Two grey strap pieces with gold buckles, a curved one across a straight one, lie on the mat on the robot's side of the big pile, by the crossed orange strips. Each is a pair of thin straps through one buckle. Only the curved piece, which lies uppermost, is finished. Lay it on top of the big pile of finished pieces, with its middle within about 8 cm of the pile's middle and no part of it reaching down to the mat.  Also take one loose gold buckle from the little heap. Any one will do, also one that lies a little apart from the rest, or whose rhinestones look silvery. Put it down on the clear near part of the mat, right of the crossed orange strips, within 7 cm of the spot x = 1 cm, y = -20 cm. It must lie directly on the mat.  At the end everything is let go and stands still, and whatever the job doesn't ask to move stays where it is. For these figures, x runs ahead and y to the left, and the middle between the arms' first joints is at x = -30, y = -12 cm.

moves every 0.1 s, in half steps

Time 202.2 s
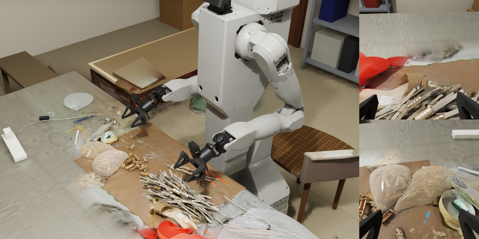C535 R437799674426538444441503581089e568785763 L505793575423534445441497581089e631785672

L504504505496512492500
L510510514493524483500
L514514515487530476491
R500496500 L515510513488526479491
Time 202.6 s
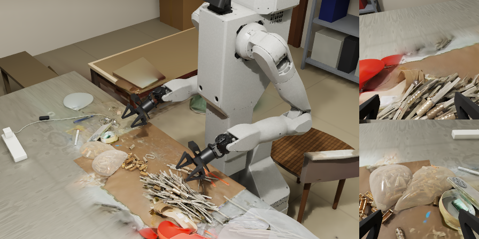C535 R437799674426538444441503581089e568785763 L506795576419539456455507589082e638784663

L514512515489526480500
L511510515491524481500
L514514522487536474494
L520518524483546466494
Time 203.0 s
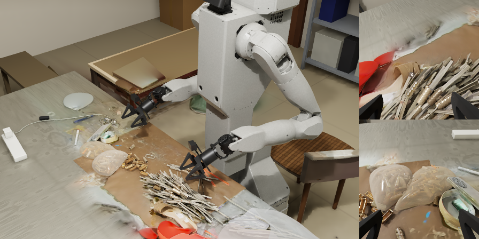C535 R437799674426538444441503581089e568785763 L508796579418547468474518595076e648781648

L525522530478558458490e573438334
L529524532475566453494e569422306
L532528538472574446490e559406282
L536532540468582441494e545388260
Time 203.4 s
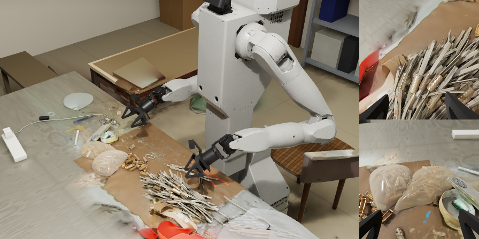C535 R437799674426538444441503581089e568785763 L510799584421559483501528596062e655774629

L538534539465590436490e524372240
L544536538462596429494e503356225
L551540539458604424490e480346216
L559544537455610419494e455340218
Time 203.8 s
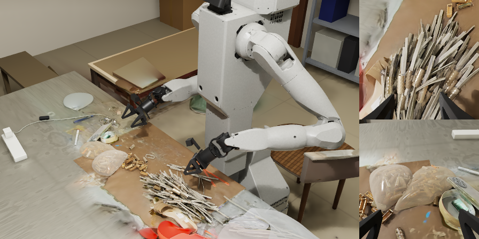C535 R437799674426538444441503581089e568785763 L511802590429570498531534589049e656765609

L571552535451616414493e434344230
L581560531447620409500e416356252
L587560520448614411494e410376284
L588554504449600420500e415394322
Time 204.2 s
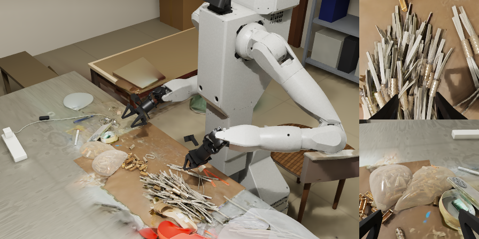C535 R437799674426538444441503581089e568785763 L512805599446583512566533568041e650757589

L591558496449596423500e413416350
L585552487454584430500e422432379
L583554490452586429500e416454401
L578554494452590429500e403478422
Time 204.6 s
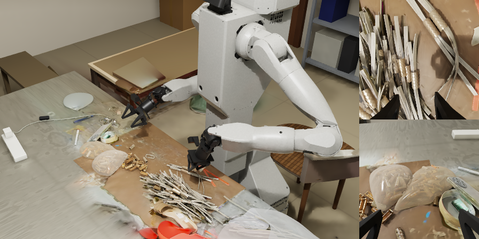C535 R437799674426538444441503581089e568785763 L518810602466593514586525544040e644752578

L568548494456582434494e406492439
L559542493458576441494e410502451
L544530490466558454500e428502464
L526518484474540467500e445502474
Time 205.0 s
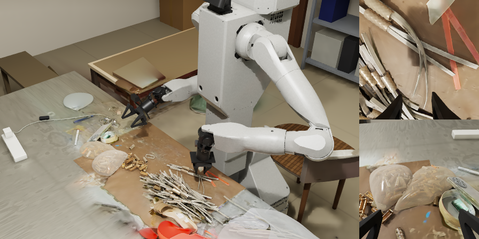C535 R437799674426538444441503581089e568785763 L526817603492599507599507513033e635752572

L509506487484524481500e463502483
L494498491492508497500
L492496497
L499502504
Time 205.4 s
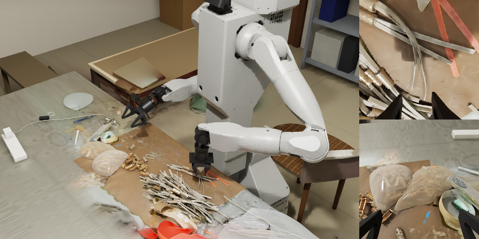C535 R437799674426538444441503581089e568785763 L527817601500600499600500503033e630752570

L501504506
L501504506
L501502506
L502502504
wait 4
L500520500
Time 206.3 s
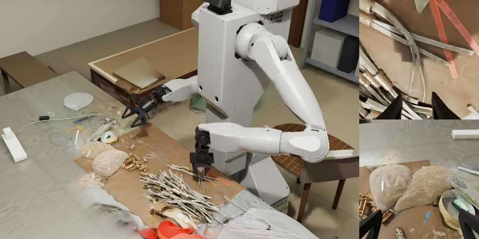C535 R437799674426538444441503581089e568785763 L527818601500600499600500503033e630752570

L499536502
L502542504
L502524504
L499516502
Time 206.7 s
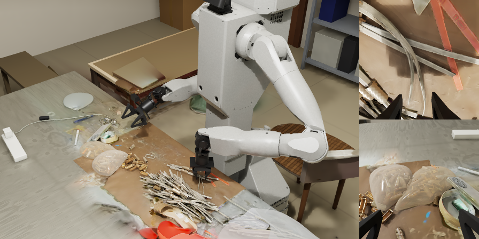C535 R437799674426538444441503581089e568785763 L528824601500600500600500503033e631754572

L498518499
L498520499
L503520502
L500516503
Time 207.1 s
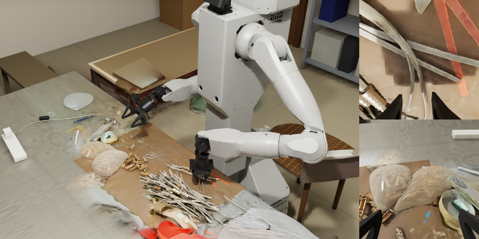C535 R437799674426538444441503581089e568785763 L528827601500600499600500503033e630755573

L499516502e495500497
L499516502e493500495
L500510497
L493500493500500500467
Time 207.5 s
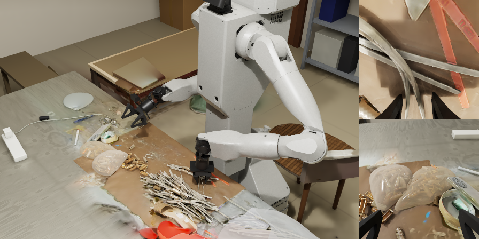C535 R437799674426538444441503581089e568785763 L528830602501600500600499502026e630755573

L495498497500500500467
L495498497500500500482
L497498498500500500483
L498498499500500500483
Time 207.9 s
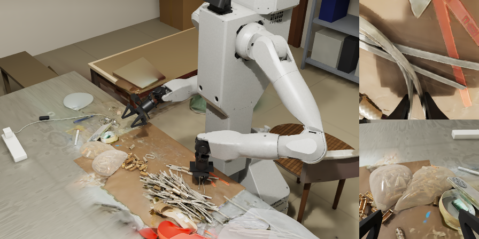C535 R437799674426538444441503581089e568785763 L528830602500600500600500502018e630755572

L498498499500500500483
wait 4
L500462500
L500426500
L488396489
L485390477
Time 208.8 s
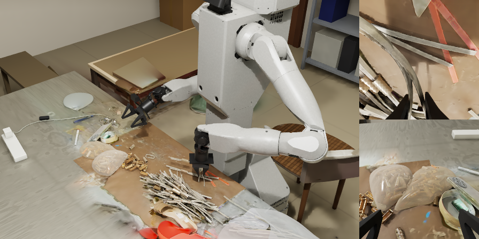C535 R437799674426538444441503581089e568785763 L527816601501600501600499502018e629751569

L473422459
L465454446
L463472442e474476474
L463486442500502500490e471480475
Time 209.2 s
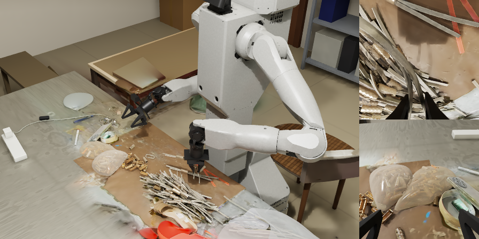C535 R437799674426538444441503581089e568785763 L521807593501600501600499502018e625747565

L456490434
L455496429
L472500456
L477508474
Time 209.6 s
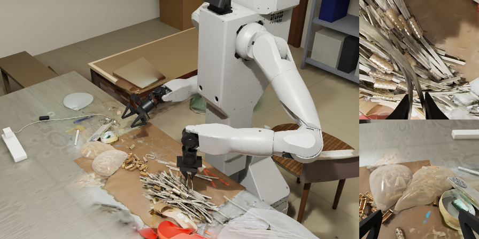C535 R437799674426538444441503581089e568785763 L514806581501600499600499502018e620746562

L480514476e484490488
L480518473e482488487
L481506472
L488506479
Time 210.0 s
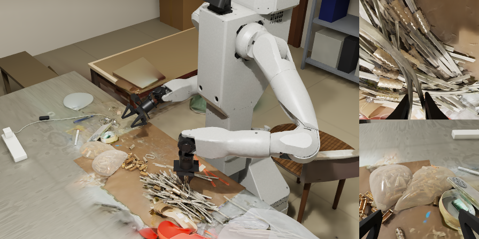C535 R437799674426538444441503581089e568785763 L511808577501600500600499501018e617745561

L496516495
L500520500
L502522501
L502522501e498494496
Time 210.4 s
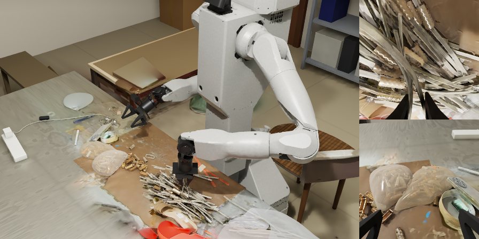C535 R437799674426538444441503581089e568785763 L510811576500600500600500501018e617746561

L502520501e497492493
L500514497
L497502490
L499500494
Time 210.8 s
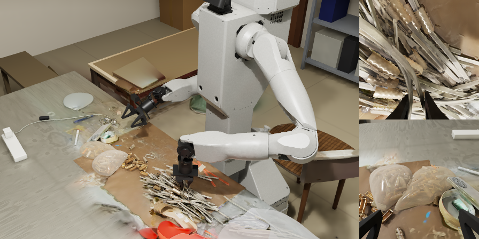C535 R437799674426538444441503581089e568785763 L510814577501600501600499501018e616746561

hold
hold
L501500498499500502520
L501500498499500502520
L501502498500500500517
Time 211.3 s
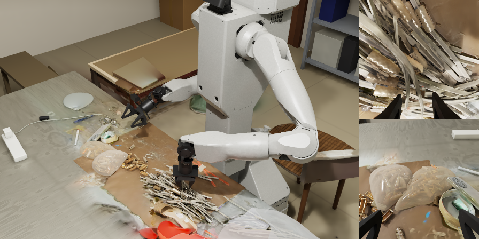C535 R437799674426538444441503581089e568785763 L510814577500600500600500501035e616745561

hold
hold
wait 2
L500472500
L500444500
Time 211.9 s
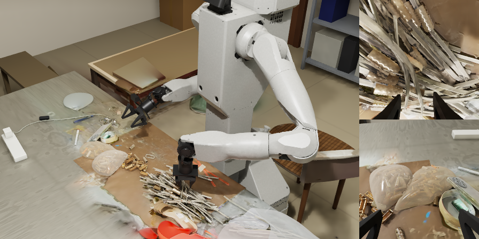C535 R437799674426538444441503581089e568785763 L511814576501600501600499501036e617745561

L509420491
L514412480
L537428462
L552446451
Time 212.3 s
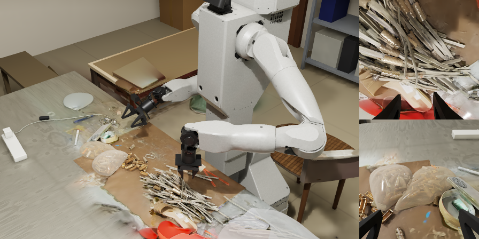C535 R437799674426538444441503581089e568785763 L514796572499600501600501501036e621736557

L540474464e538446485
L519496487e515474493
L502502504
L494498505
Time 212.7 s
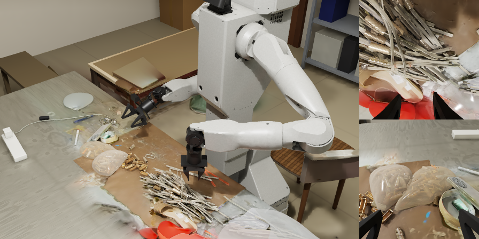C535 R437799674426538444441503581089e568785763 L519795569501600500600499501036e625730555

hold
hold
R505512493506492495492
R508526489513484489492
R510534485519478487485
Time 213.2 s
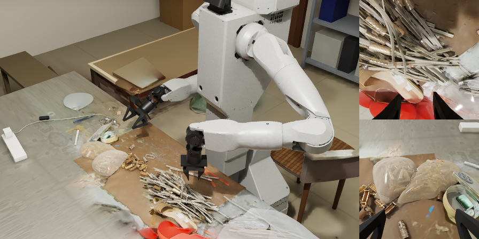C535 R438803673432546442436502577078e565786766 L519794569501600500600499501036e625731555

R509534484521476488489
R511536481519474487484
R508536481519476487490
R503520490513486492495
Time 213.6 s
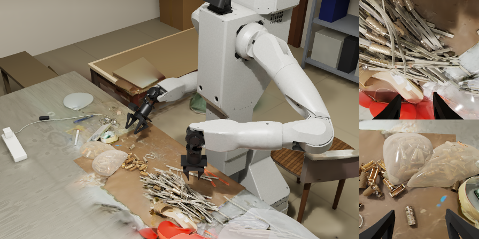C535 R441810670447559439424500565059e553787772 L519794569501600500600499501036e625731555

R501514491511488495489
R505520489510486493489
R508522489511484491494
R496514495509490494500
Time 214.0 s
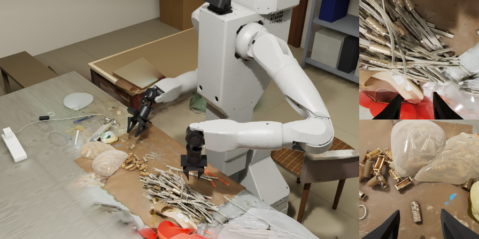C535 R442813668456566439419500558048e546787775 L519794569501600500600499501036e625731555

R499510494508492496492
R504512491506492495492
R507514490506490495495e461496517
R502514494508492496500e457496519
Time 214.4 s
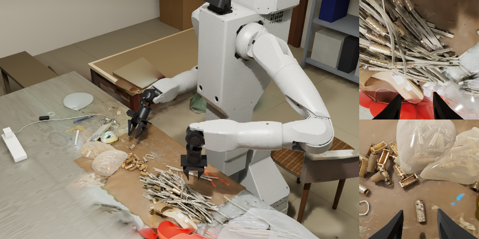C535 R444816666463570439415501553039e540787776 L519794569501600500600499501036e625731555

R498512499508492496500
R494504501
hold
R502502497
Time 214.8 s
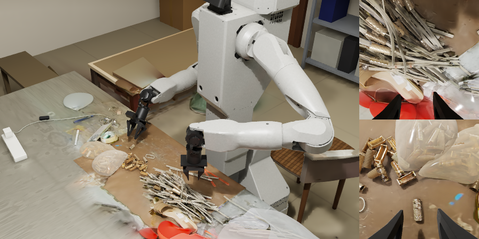C535 R443817667464572441414500552039e536786778 L519794569501600500600499501036e625731555

R502502497
hold
hold
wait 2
R500522497
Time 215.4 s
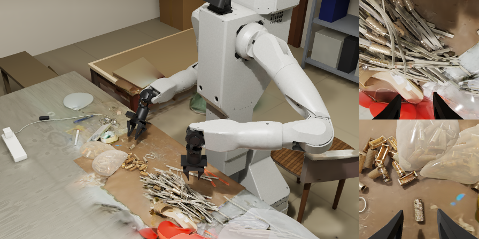C535 R443817666465572441414500551039e535787778 L519794569501600500600499501036e625731555

R496540495
R496544495
R497524498
R495516497
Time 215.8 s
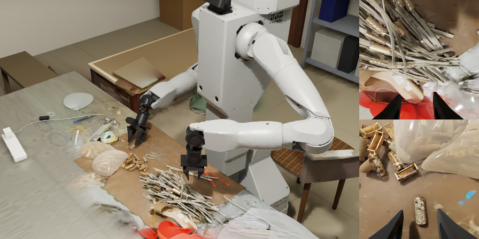C535 R443825665466573441414501551039e536787777 L519794569501600500600499501036e625731555

R493518495
R496518495
R497518498
R497514498e491498506
